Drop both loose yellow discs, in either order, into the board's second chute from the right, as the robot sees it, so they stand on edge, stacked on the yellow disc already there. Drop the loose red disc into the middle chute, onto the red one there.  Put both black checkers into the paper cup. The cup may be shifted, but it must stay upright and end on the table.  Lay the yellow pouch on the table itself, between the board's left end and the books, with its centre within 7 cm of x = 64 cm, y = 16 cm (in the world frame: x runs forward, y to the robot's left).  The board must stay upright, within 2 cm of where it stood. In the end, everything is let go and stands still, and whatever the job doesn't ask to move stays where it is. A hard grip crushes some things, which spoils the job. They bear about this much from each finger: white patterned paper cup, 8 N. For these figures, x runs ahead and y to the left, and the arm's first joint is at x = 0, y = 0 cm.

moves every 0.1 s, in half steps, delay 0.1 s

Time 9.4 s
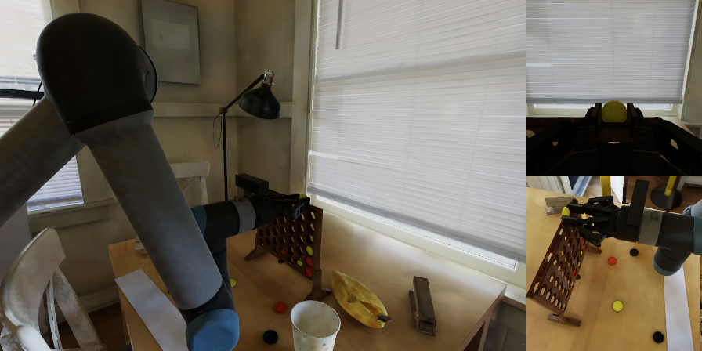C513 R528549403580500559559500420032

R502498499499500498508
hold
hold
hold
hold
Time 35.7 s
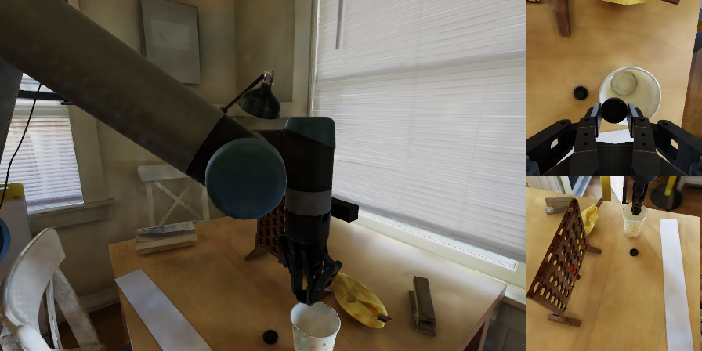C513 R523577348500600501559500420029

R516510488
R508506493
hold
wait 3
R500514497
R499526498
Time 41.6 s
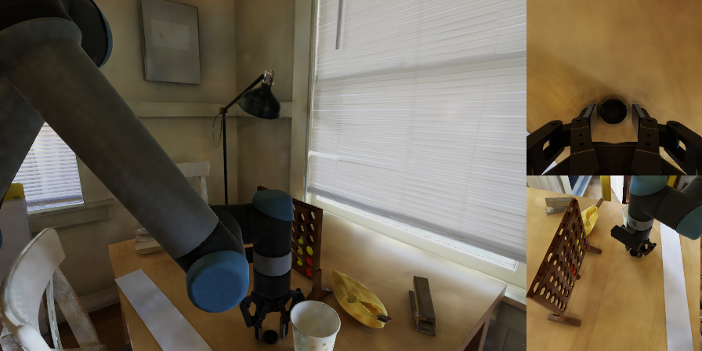C513 R507611362500600500598500520028

R498498501500500500472
R500488500500500500471
R500478500500500500471
R505448503
R511426506500496500490
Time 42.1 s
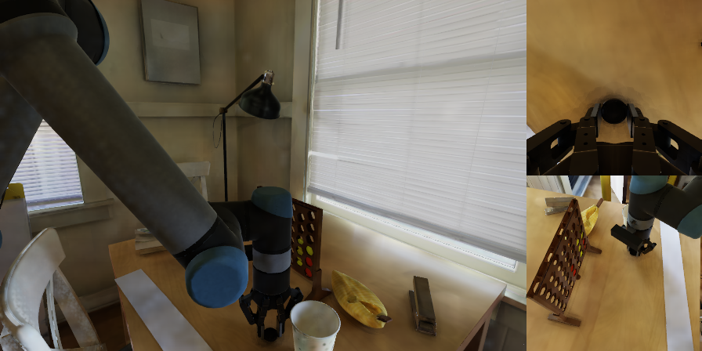C513 R507608362499600500598501520029

R527396516500492500490
R537384524500486500490
R545382527502486499490
R542390524500486497490
R539416503500492497490
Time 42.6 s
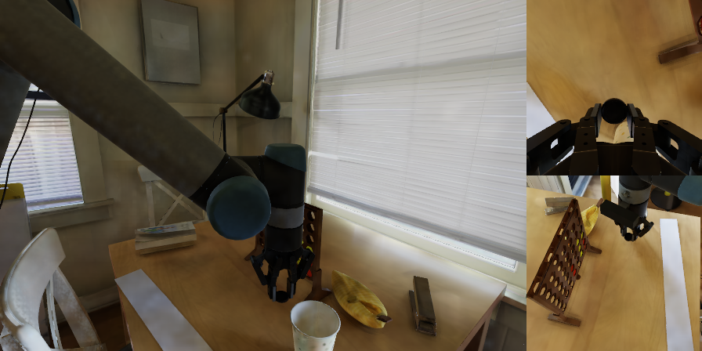C513 R515585366499600500596501528029

R537436484
R537470447500506500490
R537486423500510500490
R536502411500514500490
R533506413500514500490
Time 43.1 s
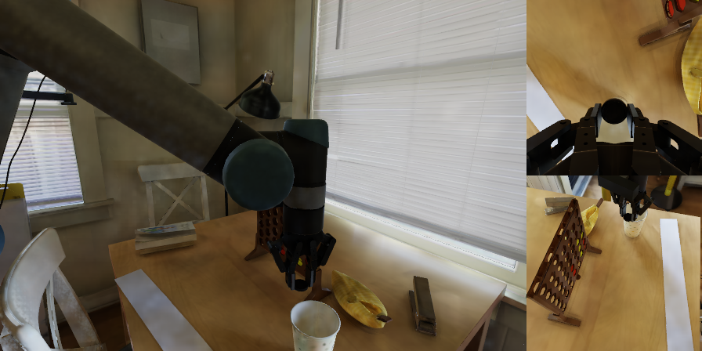C513 R522578357499600500597501526029

R526506438500510500490
R517504456500506500490
R508500482
R505500490
hold
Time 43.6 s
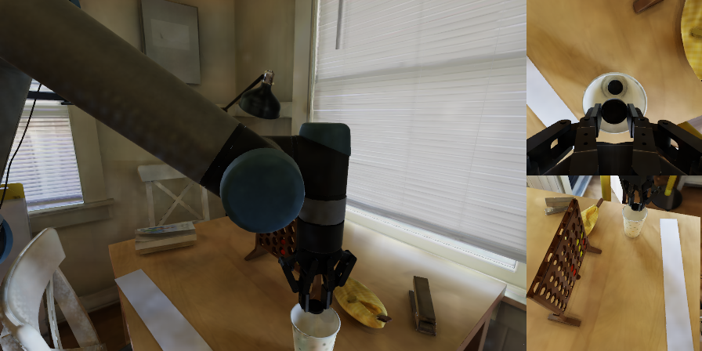C513 R526579346499600500598501520029

hold
R503510500
R503522500
R500536500
R499542498
R497540500
R500534500
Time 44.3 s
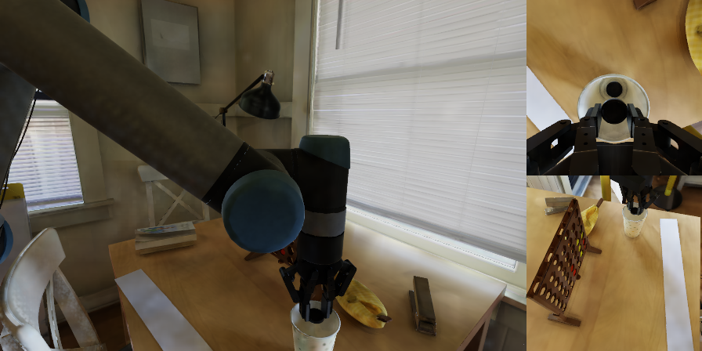C513 R527585346499600500598501520029

R498520501
R497510500
R497502500500500500514
R497500500500500500506
R500500500500500500506
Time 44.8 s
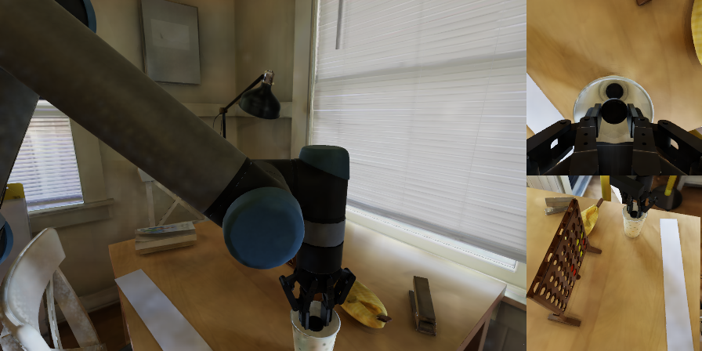C513 R527588346499600500598501520032

hold
hold
hold
hold
R498488501
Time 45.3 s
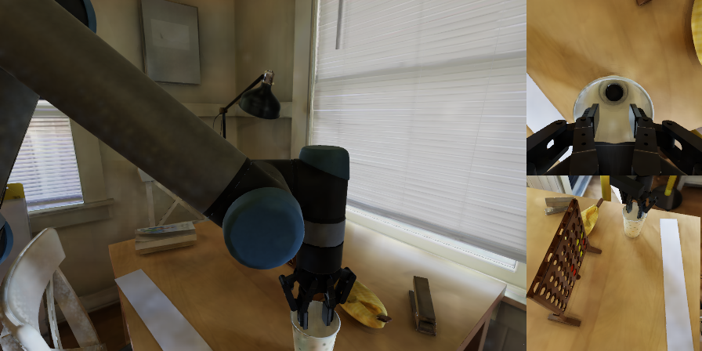C513 R526588346499600500598501520035

R497478500
R501454502
R508440503
R529446515500498500540
R544466523500498500540
R575492541500496500540
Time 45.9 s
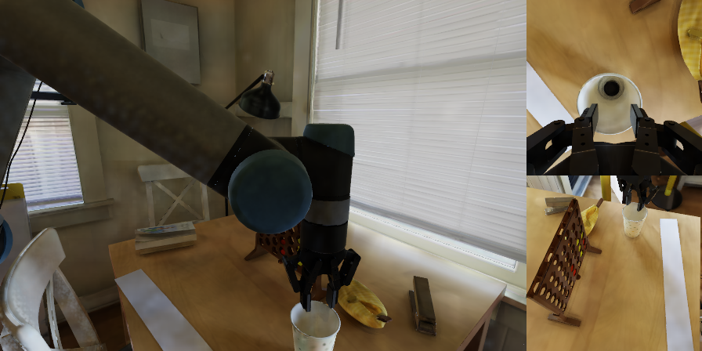C513 R529579347499600500598501520044

R593506549500494500535
R612516562500492500522
R614516562500492500510
R604516563500492500500
R591516559500494503500
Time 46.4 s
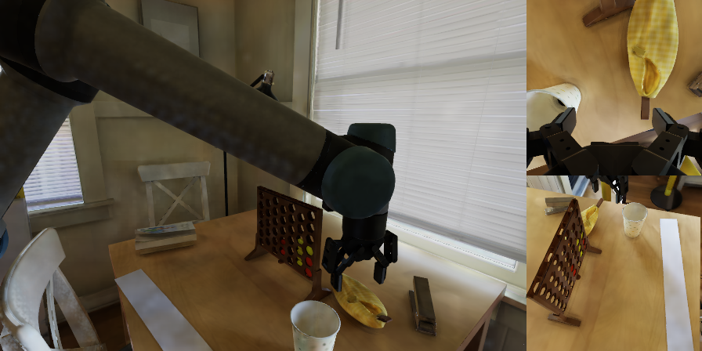C513 R552580359500600500597500525085

R557522572
R533528585500498503500
R505544585
R493554575
R488550550
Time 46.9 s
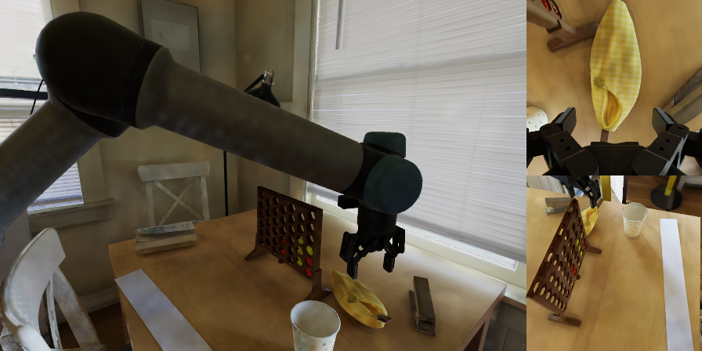C513 R562585375499600500596501528085

R492536533
R496520514
R498512507
R500506503
R500504503
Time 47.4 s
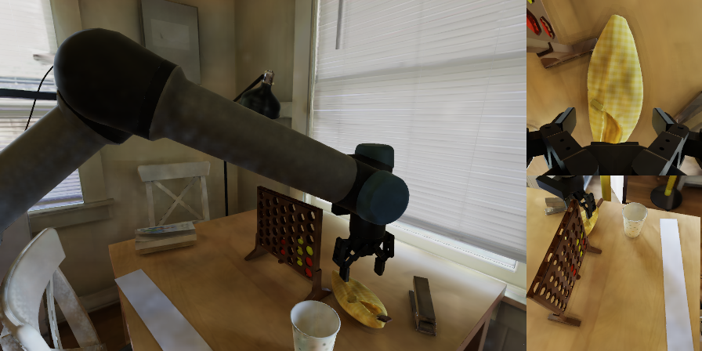C513 R561591381499600500596501528085

R500504503
R500504503
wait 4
R499512498500496500500
R499522498
R497540497500492500500
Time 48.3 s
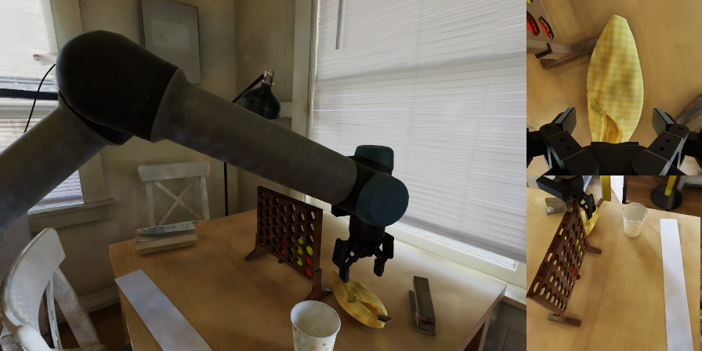C513 R561593381499600500596501529085

R497550497500492500500
R497550497500494500500
R497544497
R499538498
R499540498
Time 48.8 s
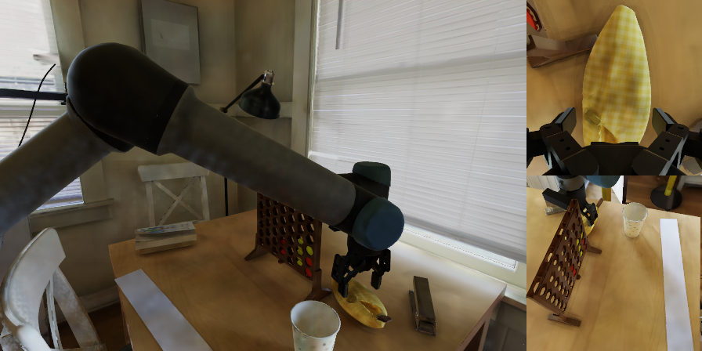C513 R560602381499600500595501532085

R500540497
R497540497
R497534497
R497532497
R497522497
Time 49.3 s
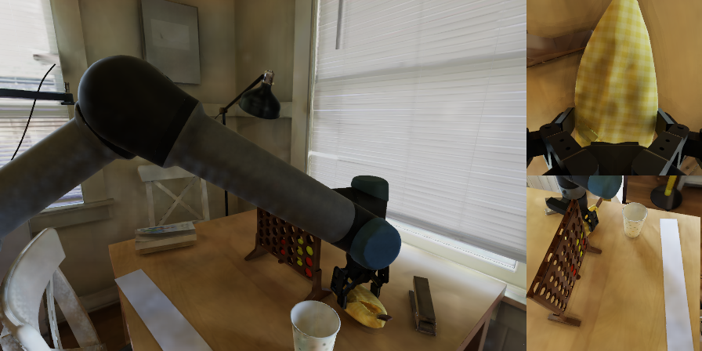C513 R561610381500600500595500532085

R497514497
R497506497
R497506497
R497504497
hold
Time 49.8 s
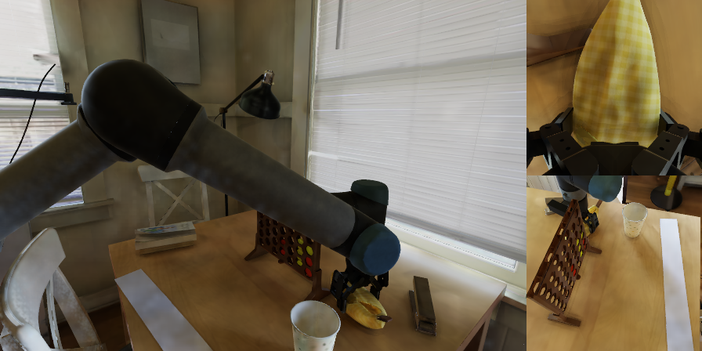C513 R560611381499600500595501532085

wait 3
R500498500
R500494500
R500492500500498500487
R500490500500498500487
R500488500500500500460
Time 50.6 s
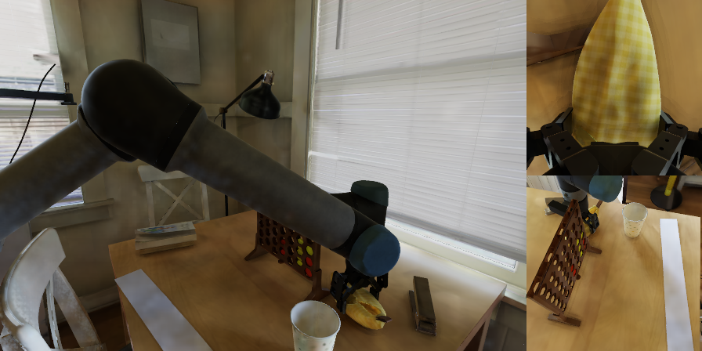C513 R560611381499600500594501533080

R500488500500500500460
R500486500500500500460
R501484502500500500460
R502472499500502500460
R503460497
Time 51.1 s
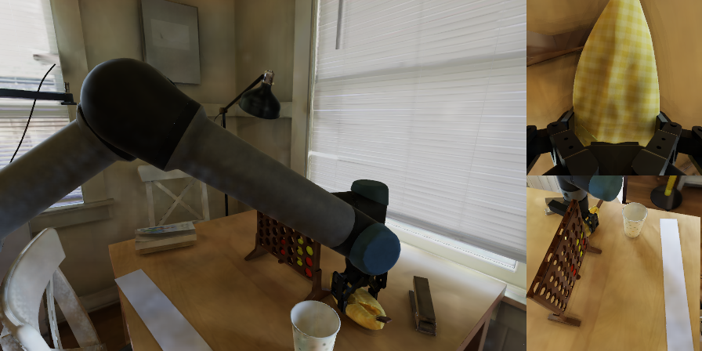C513 R560611381498600500594502533075

R506426495500506497490
R509400492500510497490
R511378488500522497490
R508378485500530497490
R505394485500550497490
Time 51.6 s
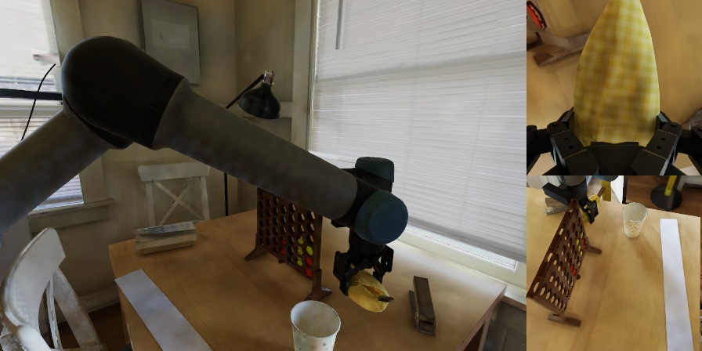C513 R560593378498600500598502521075

R503410485500564497490
R501422483500576497490
R501422483500576497490
R491424481500574497490
R483426480500572497490
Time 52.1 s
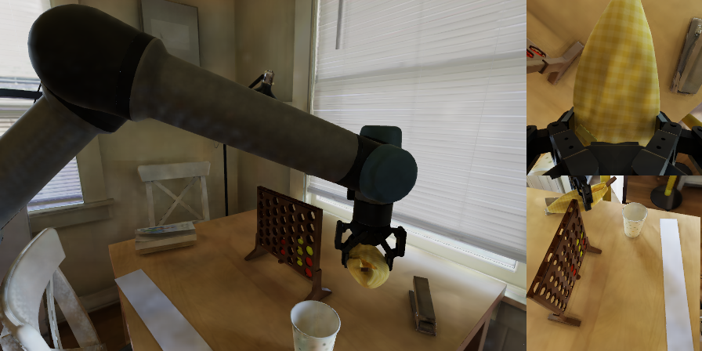C513 R560580375499600500596501473075

R450438472500556497490
R423450466500544497490
R394466462499526498490
R388472462500518497490
R381478463500512497490
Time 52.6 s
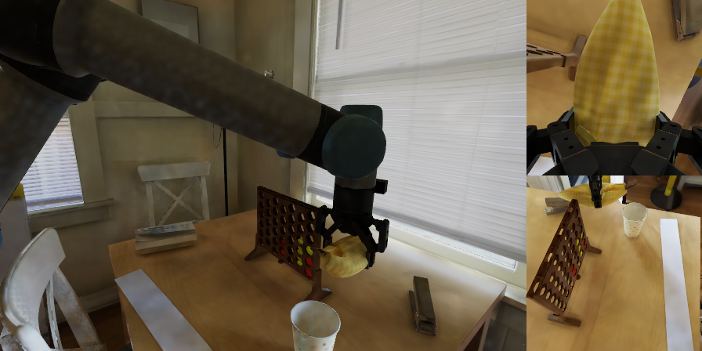C513 R544571368498600500580501439075

R382478464500512497490
R380484480500512497490
R379490494500510497490
R382500522500508497490
R389506546500506497490
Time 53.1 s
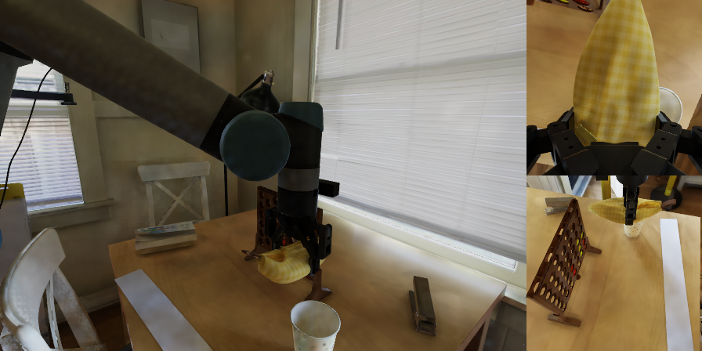C513 R513571363498600500574501432075

R402516574
R414520587
R425524599
R429524601
R430526603
